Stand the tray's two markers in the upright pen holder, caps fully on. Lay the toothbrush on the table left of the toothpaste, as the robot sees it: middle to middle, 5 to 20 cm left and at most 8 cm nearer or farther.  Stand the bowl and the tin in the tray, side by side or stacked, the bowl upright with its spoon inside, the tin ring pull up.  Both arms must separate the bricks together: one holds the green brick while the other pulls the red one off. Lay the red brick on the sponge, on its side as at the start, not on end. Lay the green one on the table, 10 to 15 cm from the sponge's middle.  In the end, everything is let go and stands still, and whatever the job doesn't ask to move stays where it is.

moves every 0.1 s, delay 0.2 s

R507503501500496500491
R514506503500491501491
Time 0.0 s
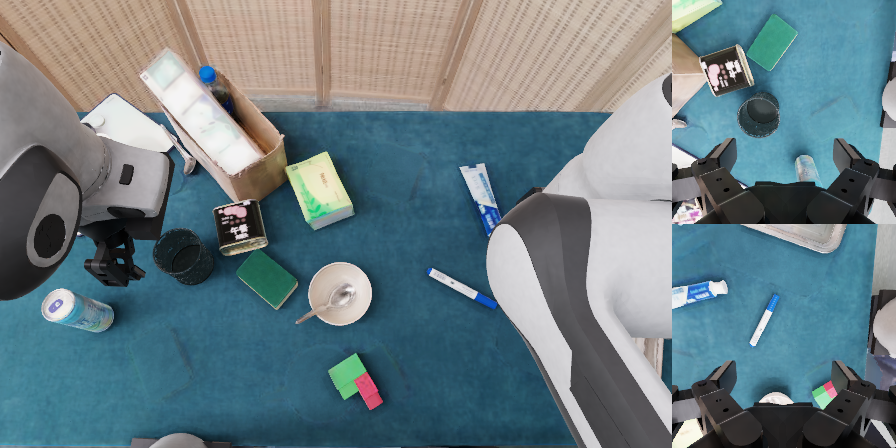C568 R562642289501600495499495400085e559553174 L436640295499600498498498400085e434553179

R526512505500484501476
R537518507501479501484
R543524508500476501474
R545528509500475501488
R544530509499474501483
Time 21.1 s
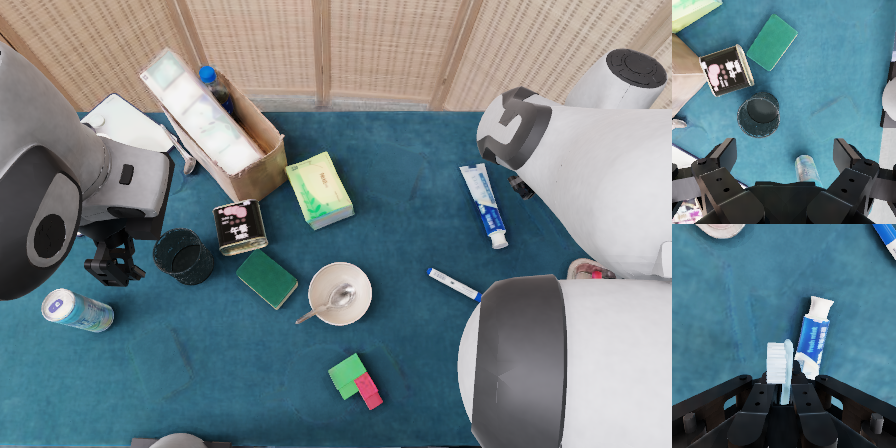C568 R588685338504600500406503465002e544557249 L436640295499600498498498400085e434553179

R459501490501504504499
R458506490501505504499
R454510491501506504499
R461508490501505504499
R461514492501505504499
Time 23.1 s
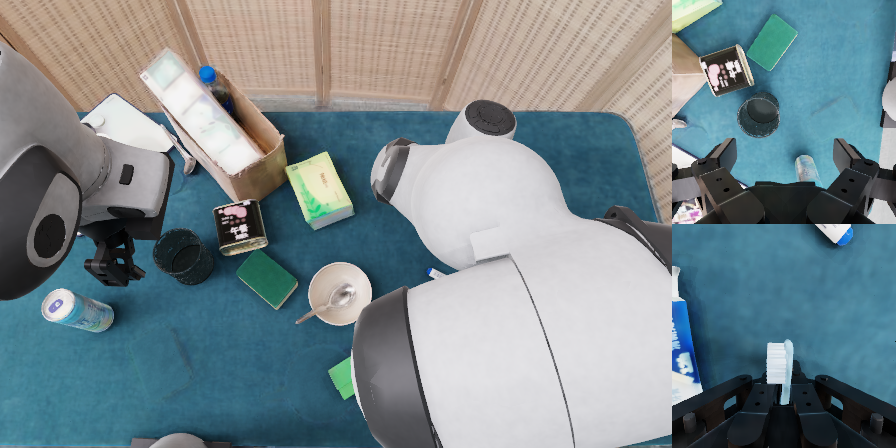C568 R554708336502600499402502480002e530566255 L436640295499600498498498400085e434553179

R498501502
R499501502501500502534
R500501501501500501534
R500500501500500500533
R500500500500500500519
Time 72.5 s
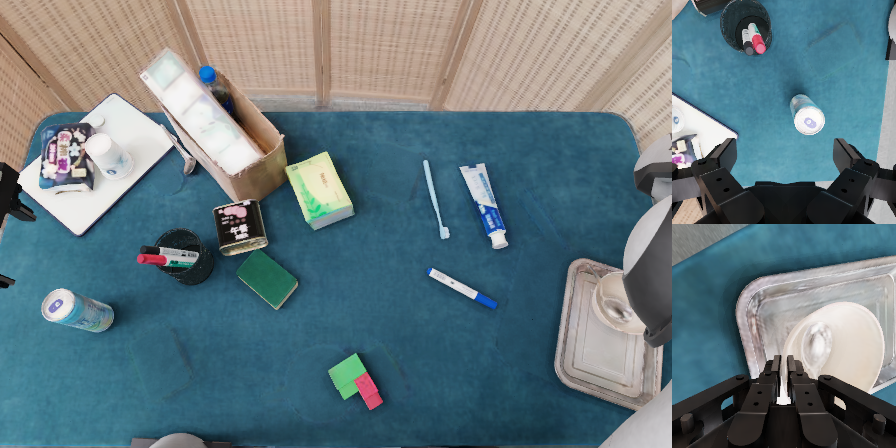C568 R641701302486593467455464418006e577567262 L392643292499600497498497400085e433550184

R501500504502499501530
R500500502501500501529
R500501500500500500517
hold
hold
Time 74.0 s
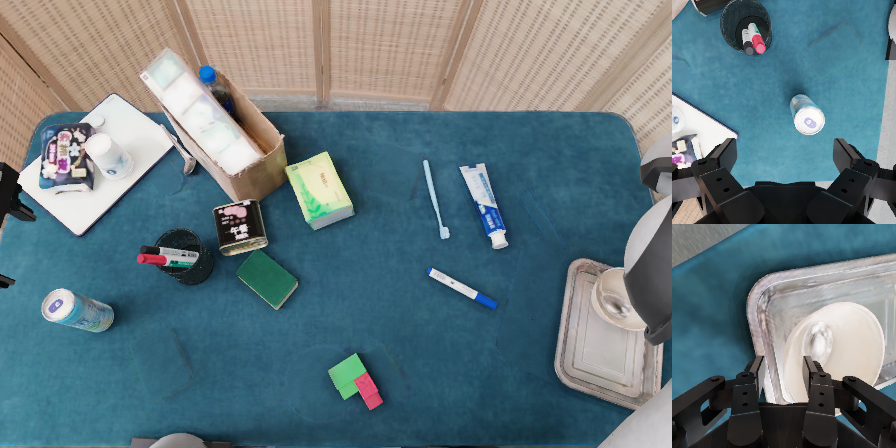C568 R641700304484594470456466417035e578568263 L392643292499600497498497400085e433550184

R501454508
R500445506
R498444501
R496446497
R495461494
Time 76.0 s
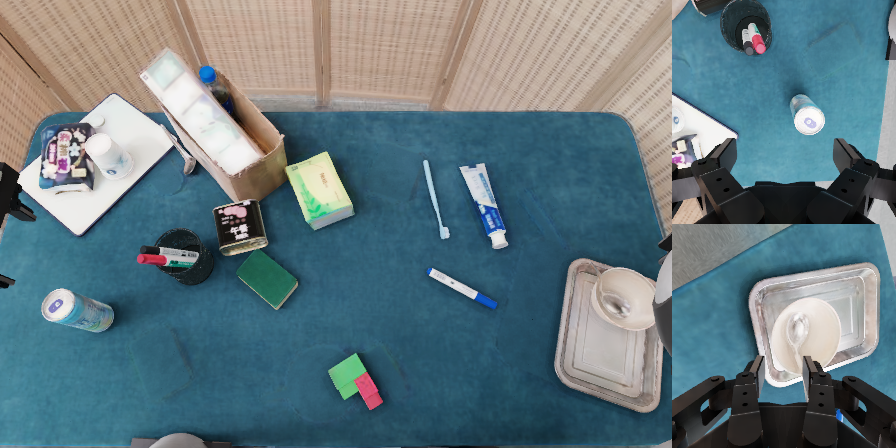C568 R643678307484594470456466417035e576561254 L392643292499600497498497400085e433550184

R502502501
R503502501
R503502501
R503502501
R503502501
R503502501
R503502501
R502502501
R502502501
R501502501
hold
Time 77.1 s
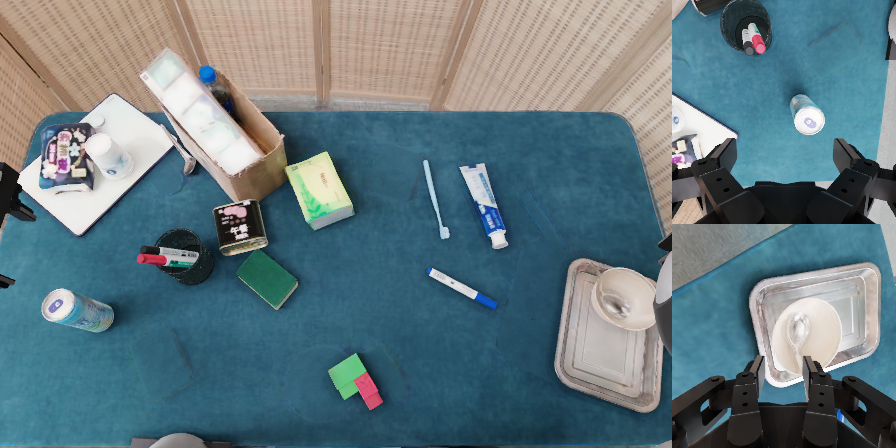C568 R643678307484594470456466417035e576561254 L392643292499600497498497400085e433550184

R493500502500497500492 L504503503500494499485
R485497503501494501492 L509506507499489498485
R471494504503489502478 L514510510497483497465
R459491505505485503485 L516513513496480496478
R456488503506485504486 L513514514495481497480
R450485501507484505489 L512515516494481497477
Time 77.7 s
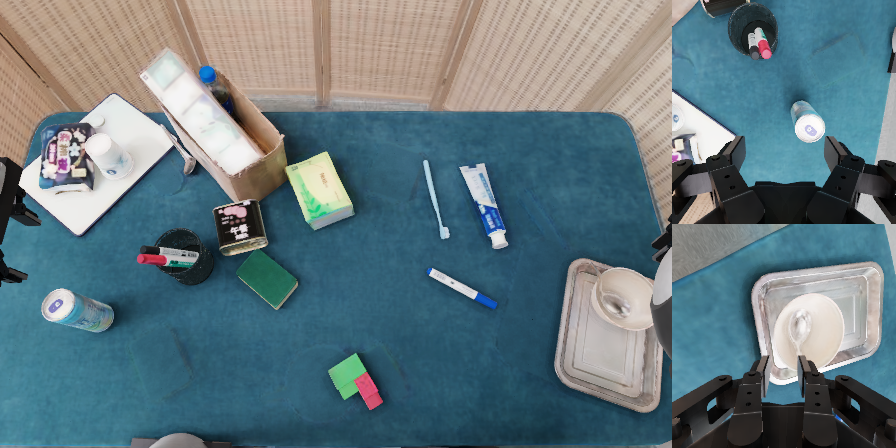C568 R639679309486594469462466414013e575560253 L396643293502600498509498400056e433550185

R448485499508482505490 L511514517494481497483
R448486498508482505491 L510513518494481497483
R446488498508481506500 L510511519494480497483
R445490498508481506500 L510510520493480497486
R447491498508481506500 L510509519493480497486
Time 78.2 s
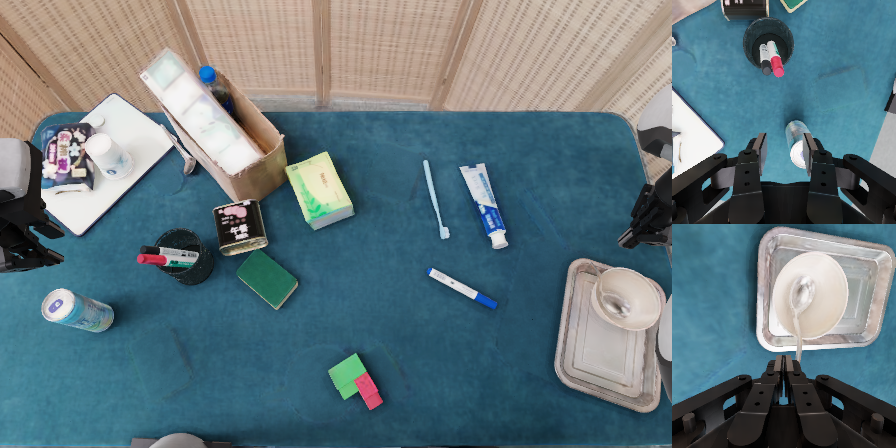C568 R624677312488595472479470407002e571555247 L401647296507600495528493404033e433548190

R447493498507481505490 L510509520492480498488
R447493498507480505498 L511508520492480498490
R449494498507481505498 L511508519492481498490
R449494498507480506499 L512507519491481498493
R449494498507480506499 L512506518490481497494
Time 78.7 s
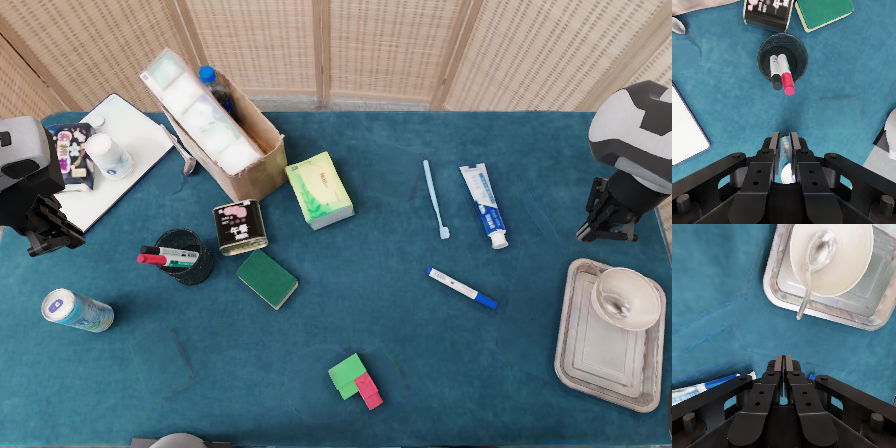C568 R604676314488596476504477403002e567551238 L406650301512599493551487415009e433547197

R450494498507481506499 L512505517490481497494
R449494498507481506499 L512504516489481498500
R447494498507481507499 L513504516489481498500
R449494498507482507499 L514503516489482498500
R447494499507482508499 L514503516489482498490
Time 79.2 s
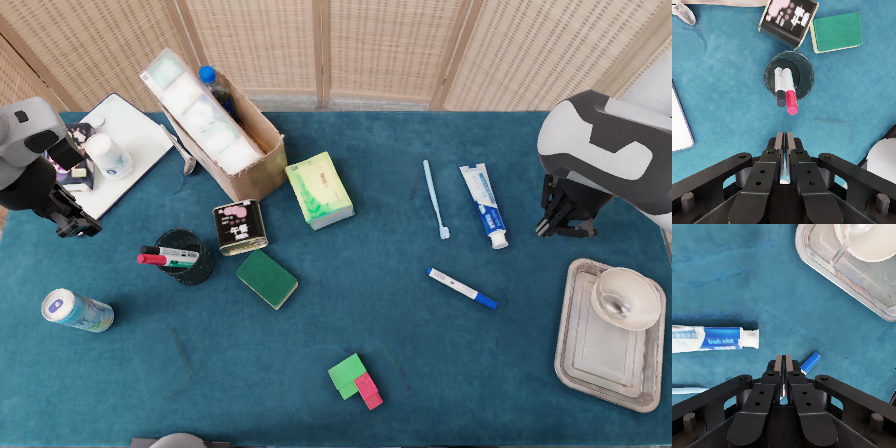C568 R589676316489597479526482405002e565549234 L410651304516598490566481427003e433546204

R446494500507482509499 L514502516488482498497
R447494500506483509499 L514502516488482498497
R447495500506483509499 L514504517488482498500
R446495500506482509499 L515505517487482498500
R448495500506483509499 L515507516487482498500
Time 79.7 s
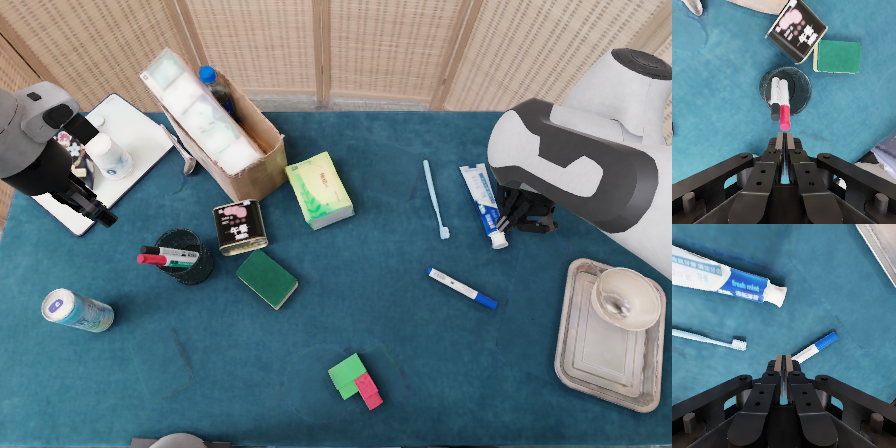C568 R571676318489598482548489413002e562548231 L415651308521597486579475444001e432545210

R447495499506482509499 L515509517487482499499
R447494499506482509499 L516510517487482499499
R449494499506483509499 L515510516487483499499
R448494499506483509499 L516512516487483500499
R448494499505482509499 L516514517486483500499
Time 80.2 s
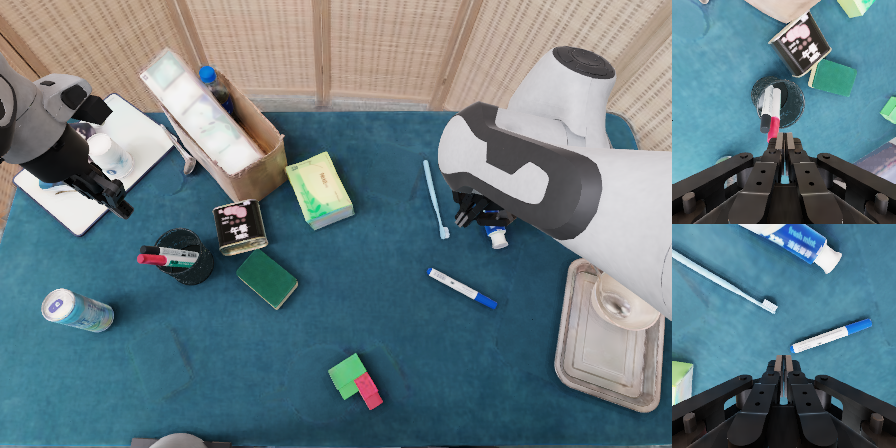C568 R552676320486598484568498427002e559548231 L420654313526595481589469467001e432545218

R450495499505483509499 L517515517487483500499
R449495500505483509499 L517519517486483500499
R449496502505482509499 L518521517486483501499
R450497503504483509499 L518522516486484501499
R449497505504482509499 L518524517485484501499
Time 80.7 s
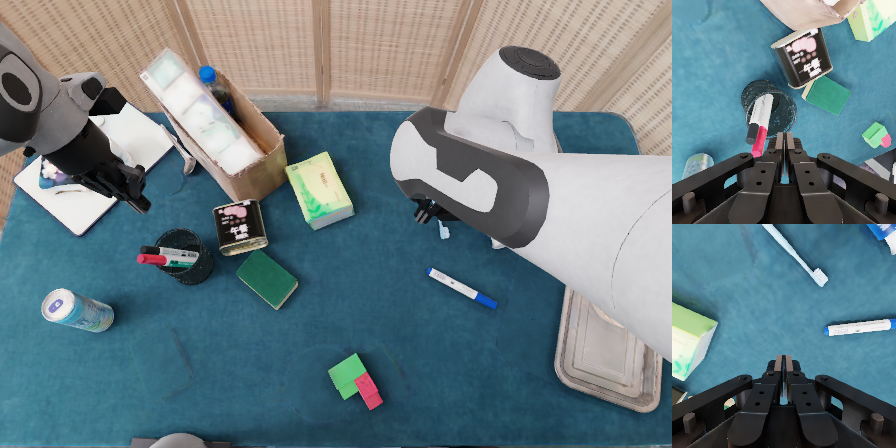C568 R536675321483598486581506442002e556548231 L424658316530593477593467487001e431546226

R448498508504482509499 L519526518485484501499
R450500510503483508499 L518527518485484501499
R449501511503482508499 L518531517485484502499
R447503512503482508499 L519535517485484502499
R448503512502482509499 L519536517486485502499
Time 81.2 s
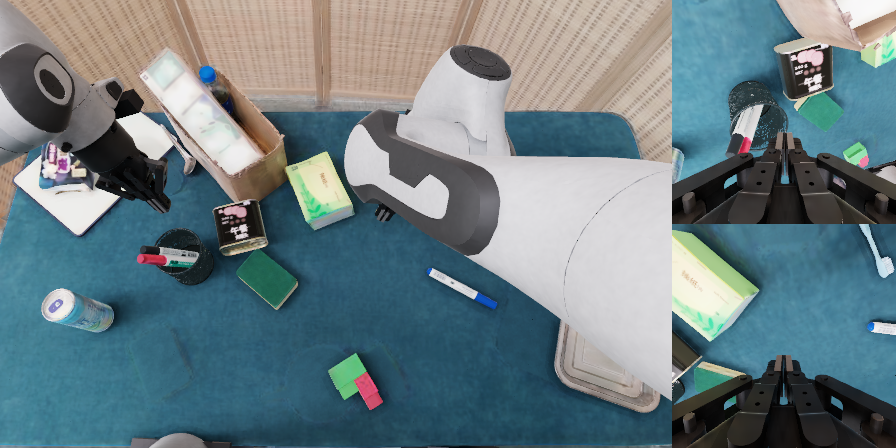C568 R519674321479597487591515462002e553548232 L429666320534590472594468510001e430549236

R447503512502482509499 L517542515488488502499
R447502512502482509499 L515547513491491502499
R448502511502483508499 L514549510493493502499
R447502511502482508499 L512544508494495501499
R445502510502482509499 L510538506495496501499
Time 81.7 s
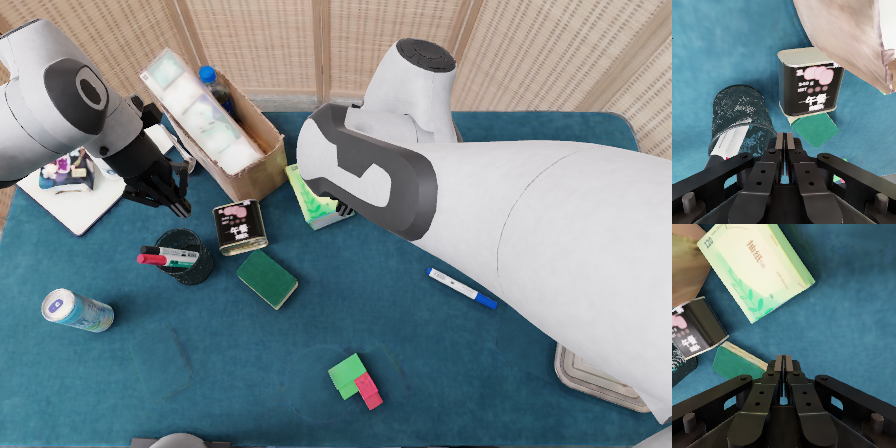C568 R501674323475596486596523484002e549551237 L433678322537587466592471527001e429553247

R447502510502482509499 L509531505496497501499
R446505510501482509499 L507523506497498501499
R446507510501482509499 L507517506498498501499
R446509509501482509499 L507513506
R454519507500486508499 L507510506
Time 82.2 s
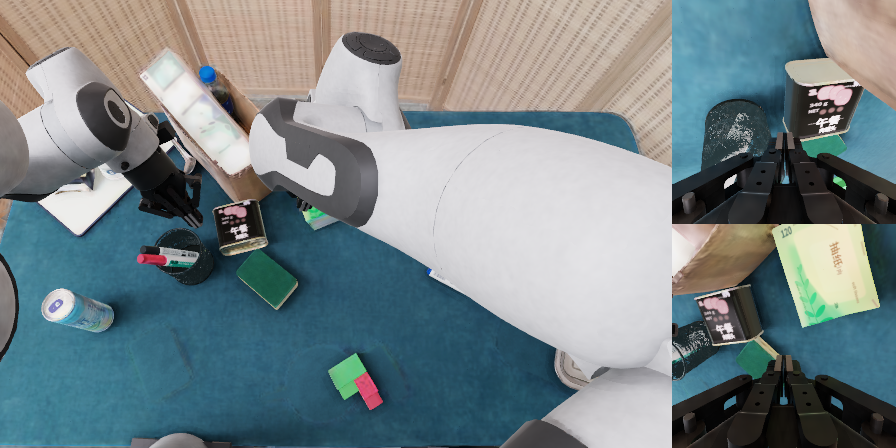C568 R484675326472595484595529507002e543554243 L435689322538586465591472530001e428557254

R464527505499489507499 L507509505
R473530505499493505499 L507509504
R479529505500495505499 L507509504
R483520505500496504499 L506508504
R486515504500497504499 L503506504
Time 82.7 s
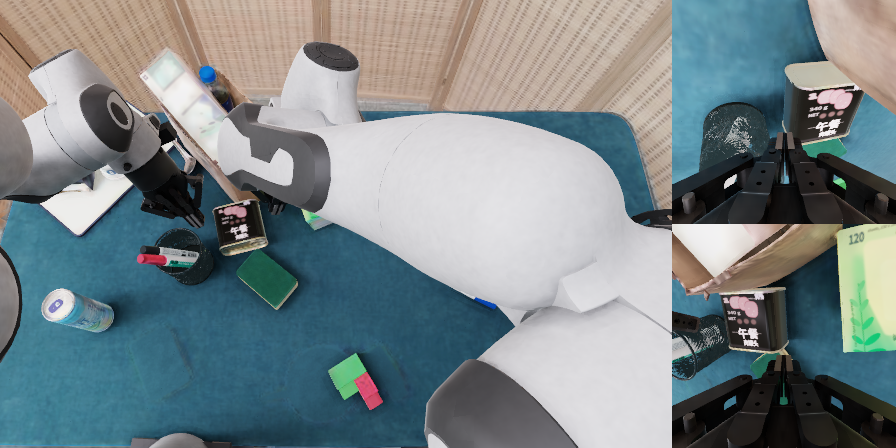C568 R472683326470593481592534521002e538559250 L436690322538586465591472531001e428557255

R488511503500498504499 L500503504
R489510503500499504499 L498500503
R489509502500499504499 L497498502
R490510502500499503499 L498497500
R490510502500499503499 L499497498
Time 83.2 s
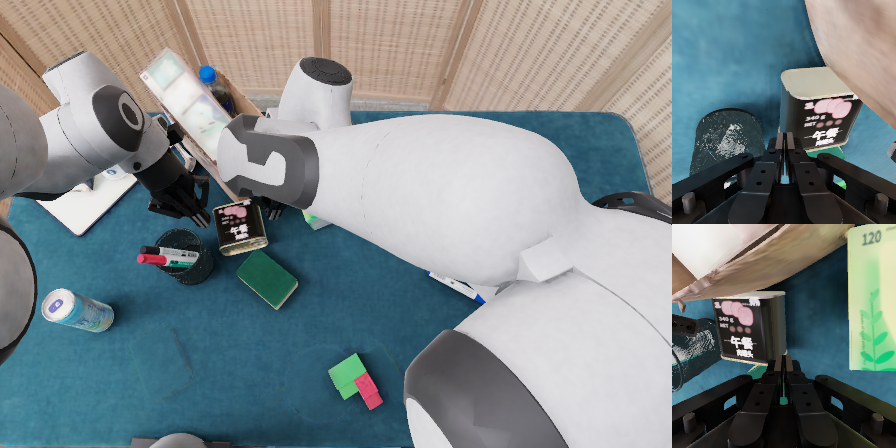C568 R470689327469593480591535523002e536562254 L437693324538585464591473532001e429559258

R490507502500499503499 L500498497
R490507502500499503499 L501498497
R490506502500499503499 L501498497
R491505503500499503499 L501498497
R491503503500499503499 L501498497
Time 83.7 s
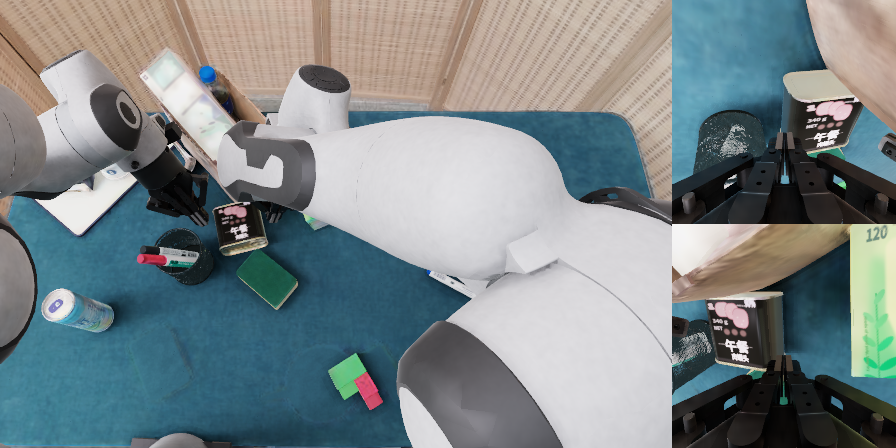C568 R470692326469593480591535523002e536564256 L436693324538586465591473532001e429559258

R491502503500499503499 L500498498
R491501503500499503499 L500498498
R491500503500499504499 L500498499
R491500503500499503499 L500498499
R493501503 L500498499
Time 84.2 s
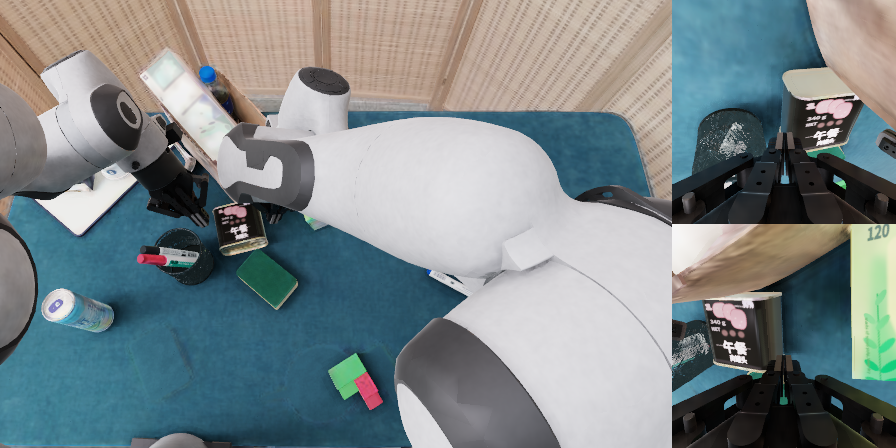C568 R469693326469593480591535523002e535564256 L437693324538585464591473532001e429559258

R495501502 L500498499
R498501501
hold
hold
R502499499
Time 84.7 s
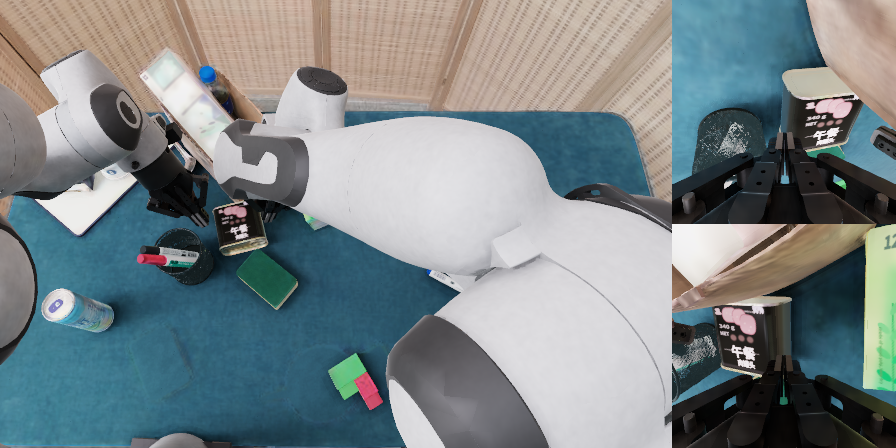C568 R467693327467592480590537524002e534565257 L437692324538585464591473532001e429559258

R501499499
R501499499
R500499498
R500499498
R500499498
R501499498
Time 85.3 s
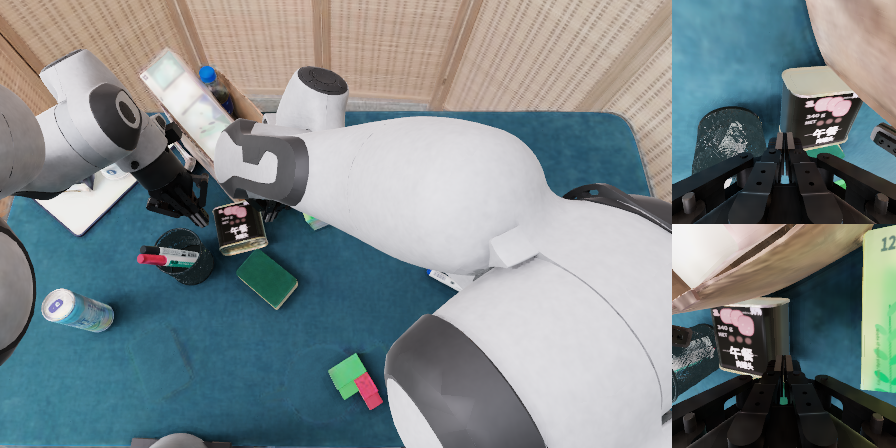C568 R467693327467592480590537523002e534565257 L437692323538585464591473532001e429558257

R501499498
R501499498
R501499499
R501499498
R501499499
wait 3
R500501500502501501499 L499504502504499500499
R500503500504501502499 L499508503508498500499
R500509501506501502499 L499513503512497500499
R500515501508501502499 L500516502514497499499
R500521499507501501499 L500519500511498499499
R501525499506501501499 L501520499508499499499
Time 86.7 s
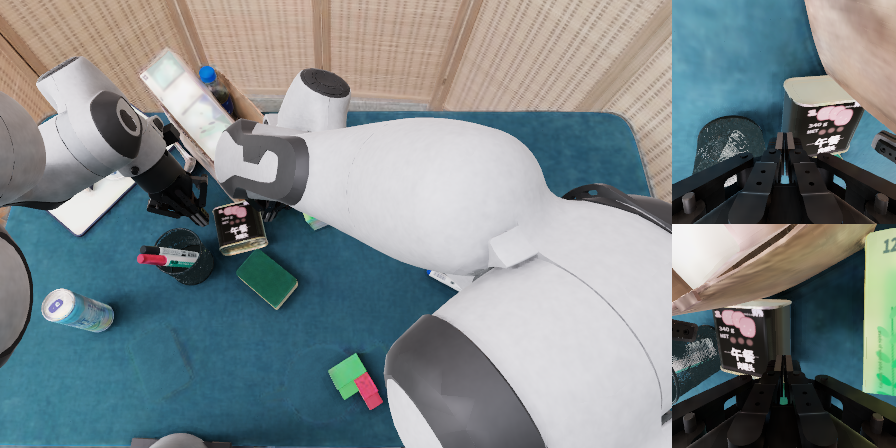C568 R467694328465592482589538524002e534565257 L436694325538588471590471533001e429558257

R500526500504501500499 L501519500505500499499
R500525501503501500499 L502518502503501499499
R499520502 L503516504
R498515503 L504514506
R495509503 L506513507
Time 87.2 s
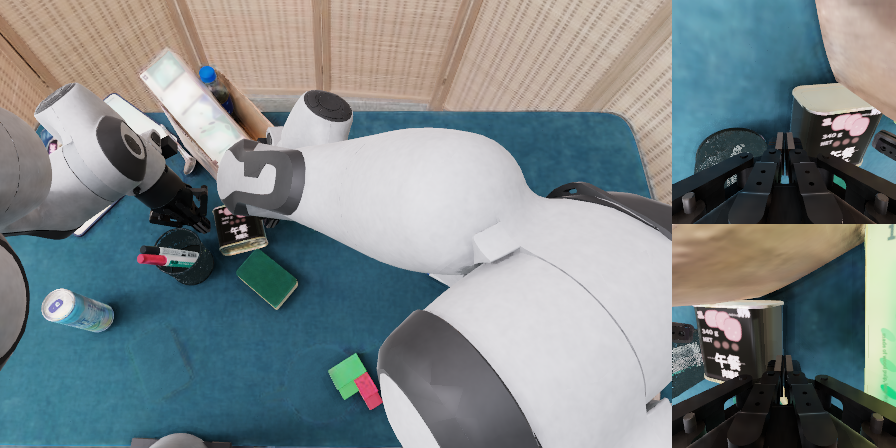C568 R467700327465593486589538525002e533567258 L436700323539590479589469532001e429557256

R493506503 L508512508
R488503503 L511510507
R485502503 L514509506
R483501504 L516509506
R480501504 L519508505
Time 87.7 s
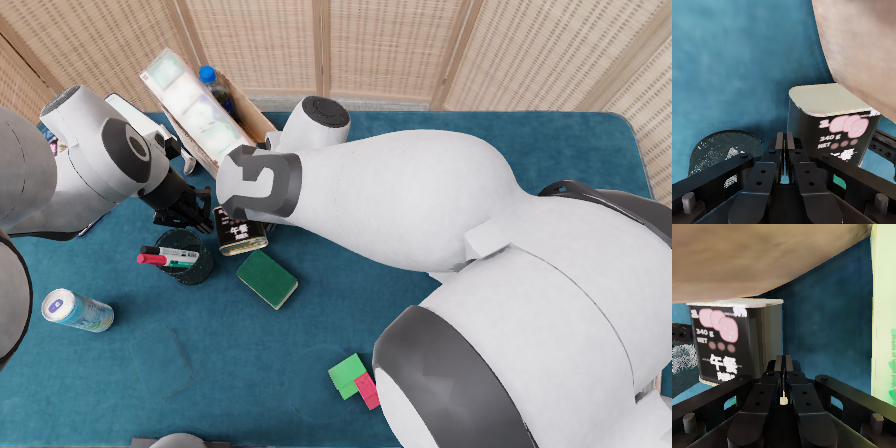C568 R466702326465593485589538525002e532568259 L437700323539590479590469532001e429558256

R479500504 L520508505
R478500503 L521508504
R478498504 L521505504
R478495504 L521503504
R478490504 L522498504
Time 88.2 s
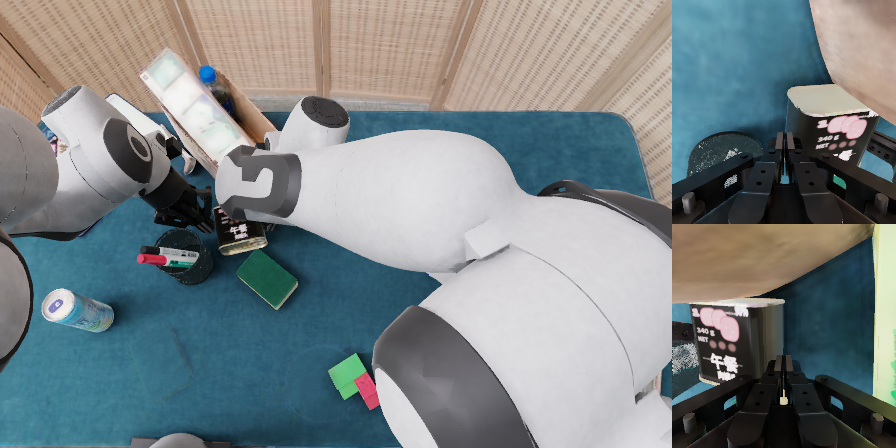C568 R466702326465593486589538525002e532568259 L437701324538590479590469532001e429558256

R479484504 L523492504
R480478503 L524486503
R481473502 L525480502
R482469500 L526476501
R483467499 L526473500
R482472498 L526477499
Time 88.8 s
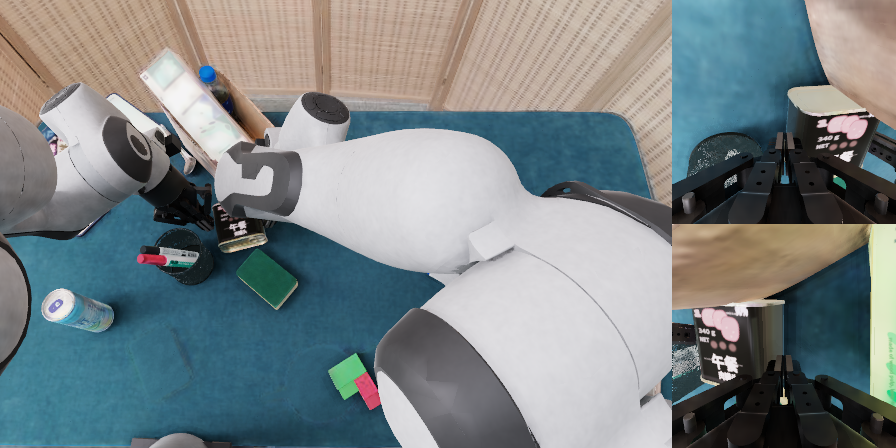C568 R466700327465593486589538525002e533567258 L437699325538590481590469532001e430557255

R482478496 L525483498498502498499
R481484495 L524489496498502499499
R481488494 L524492496497503499499
R481489494 L524494496497503499499
R481489494 L524494496497503499499
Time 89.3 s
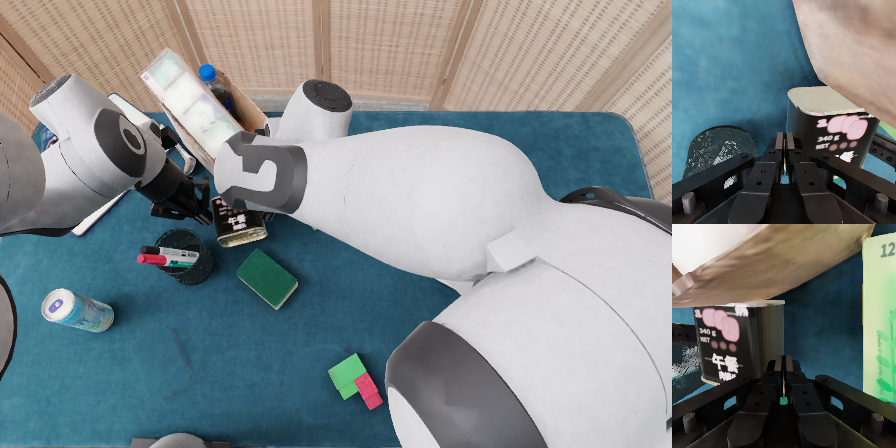C568 R467695328464593487589538525002e534565256 L438694326538591483589468532001e430555251

R481489494 L524494496497503499499
R481489494 L524494496497503499499
R482486493 L525491495497503499499
R483483493 L526487494497503499499
R485475491 L528480492497503499499
R487468489 L530473490497503499499
R491464485 L533469486497503498499
R494461481 L536467483497504498499
R500466475501502500499 L541472478497505498499
R504472470501504500499 L545478474496506499499
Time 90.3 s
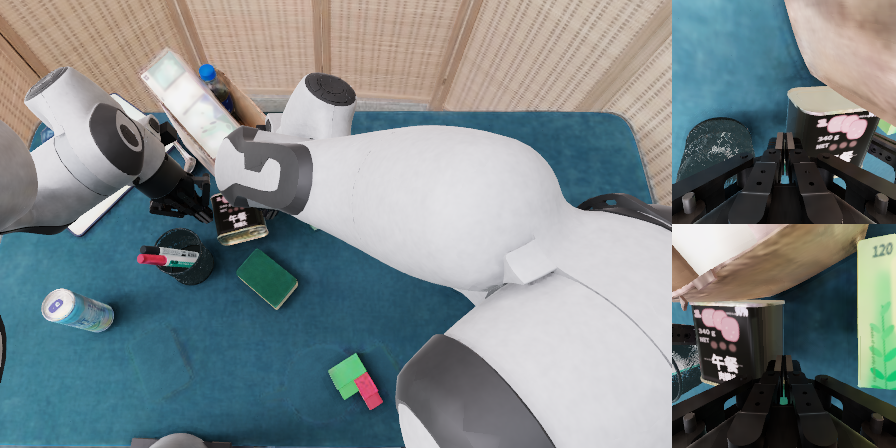C568 R468690328465593487589538525002e536562253 L439689325538591483589468532001e431553248

R508479467501505500499 L548485471496508499499
R509484465501506501499 L549490470496508500499
R509487467501507501499 L550492472497509500499
R509488469502508502499 L549493474497509500499
R511488473503509502499 L550493478498511500499
